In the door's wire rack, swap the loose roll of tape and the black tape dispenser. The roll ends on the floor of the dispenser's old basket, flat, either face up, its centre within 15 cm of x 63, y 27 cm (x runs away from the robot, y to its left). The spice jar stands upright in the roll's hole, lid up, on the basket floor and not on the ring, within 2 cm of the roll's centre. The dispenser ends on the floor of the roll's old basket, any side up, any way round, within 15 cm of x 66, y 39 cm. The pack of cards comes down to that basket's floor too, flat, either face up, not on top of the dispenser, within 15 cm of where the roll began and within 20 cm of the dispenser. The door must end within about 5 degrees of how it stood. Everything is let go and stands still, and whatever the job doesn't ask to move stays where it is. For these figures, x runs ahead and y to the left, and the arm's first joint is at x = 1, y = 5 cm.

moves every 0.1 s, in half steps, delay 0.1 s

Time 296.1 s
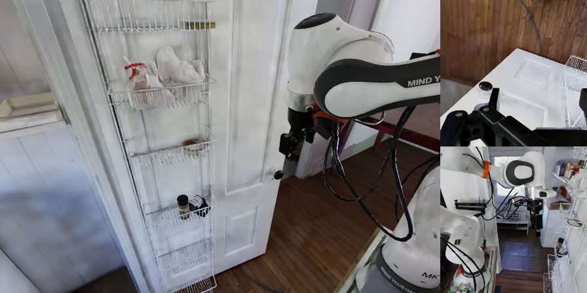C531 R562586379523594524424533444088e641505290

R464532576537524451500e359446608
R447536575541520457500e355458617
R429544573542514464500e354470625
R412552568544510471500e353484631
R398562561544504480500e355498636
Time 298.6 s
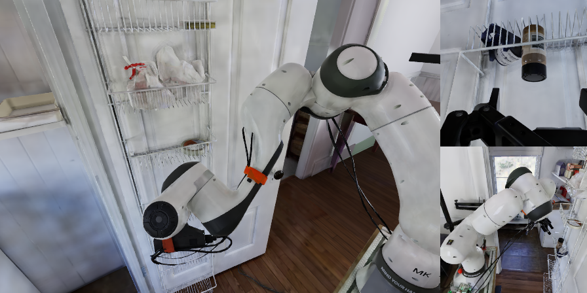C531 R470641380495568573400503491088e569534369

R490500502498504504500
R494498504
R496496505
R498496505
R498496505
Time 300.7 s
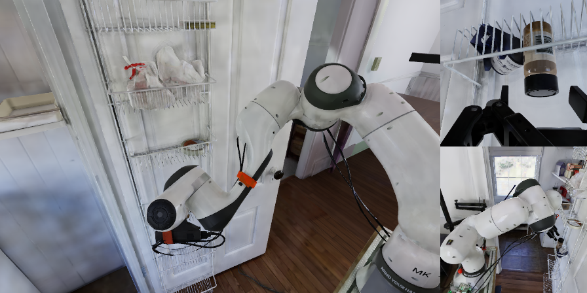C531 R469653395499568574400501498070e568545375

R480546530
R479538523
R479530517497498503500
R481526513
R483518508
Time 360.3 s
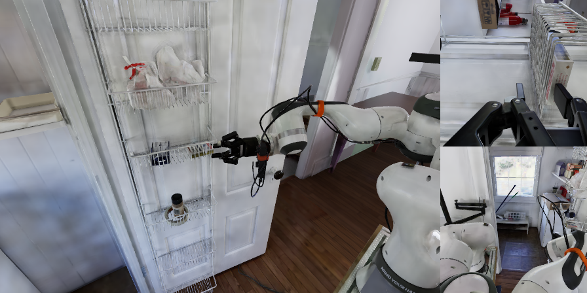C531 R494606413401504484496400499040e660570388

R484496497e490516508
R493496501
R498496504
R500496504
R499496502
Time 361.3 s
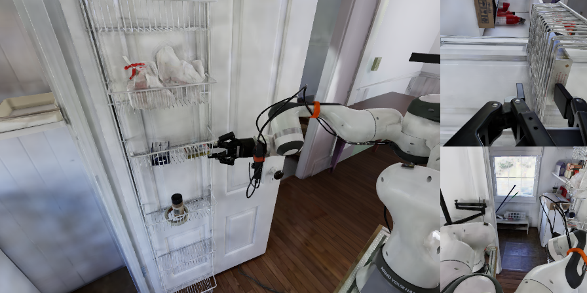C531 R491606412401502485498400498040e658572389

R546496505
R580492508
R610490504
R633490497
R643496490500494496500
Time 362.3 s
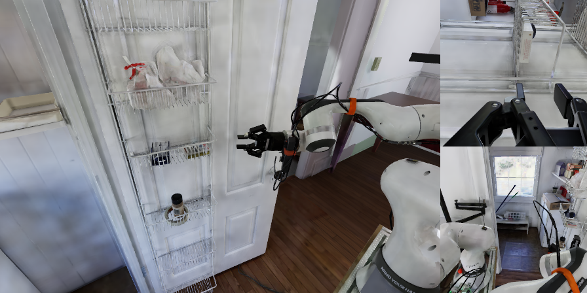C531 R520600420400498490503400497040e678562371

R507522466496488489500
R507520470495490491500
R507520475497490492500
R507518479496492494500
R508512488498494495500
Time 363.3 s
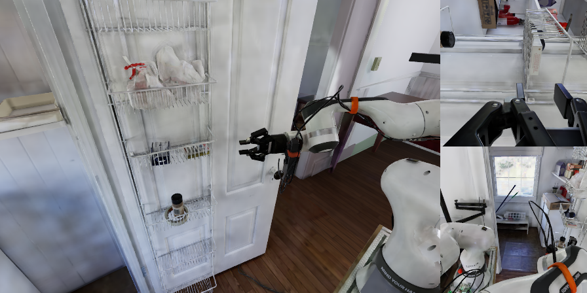C531 R521603415401503484497400499040e678557370

R501496503
R501496503
R499496502
R499496502
R498496499
R498496499
hold
R499496502
R499496502
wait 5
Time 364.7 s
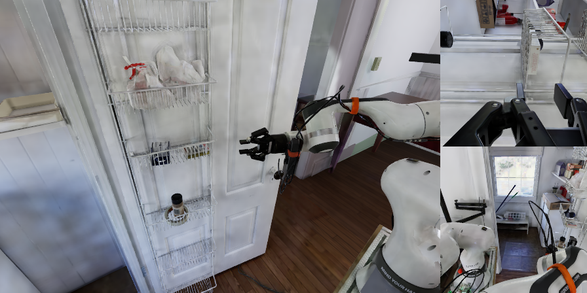C531 R522603416401502485498400499040e678558370

hold
hold
hold
hold
hold
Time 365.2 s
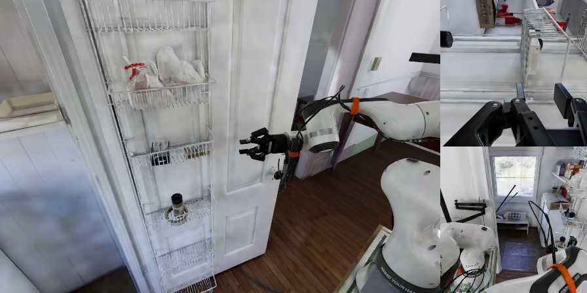C531 R522603416401502485498400499040e678558370

done
